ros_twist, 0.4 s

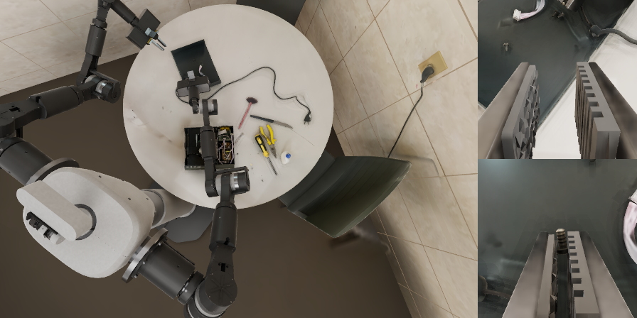R 623 215 35, 52 56 -65, 73 -68 0, 5. L 629 368 139, 5 -71 -71, -100 -7 -1, 15. Camera 298 -293 1338, 10 7 -99, 58 -81 0

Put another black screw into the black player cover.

right_twist: {linear: {x: 0.000, y: -0.001, z: -0.020}, angular: {x: 0.00, y: 0.00, z: 0.00}}
right_gripper: {position: 0.000}
left_twist: {linear: {x: 0.000, y: 0.000, z: 0.000}, angular: {x: 0.00, y: 0.00, z: 0.00}}
left_gripper: {position: 0.015}
